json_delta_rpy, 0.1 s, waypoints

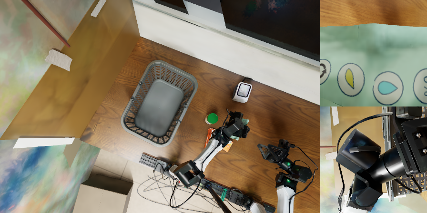R 325 -117 328, 33 94 -1, -2 0 -100, 96. L 390 -25 200, 41 -67 -62, 2 -68 73, 78. Camera 180 396 1390, 13 5 -99, 37 -93 0

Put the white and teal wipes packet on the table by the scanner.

{"right": {"position": {"x": -1.4, "y": -1.4, "z": -0.8}, "rotation": {"roll": -0.6, "pitch": 0.2, "yaw": 0.1}, "grip": 1.00}, "left": {"position": {"x": 32.0, "y": -6.2, "z": -49.7}, "rotation": {"roll": 24.6, "pitch": -6.3, "yaw": -1.6}, "grip": 0.77}}
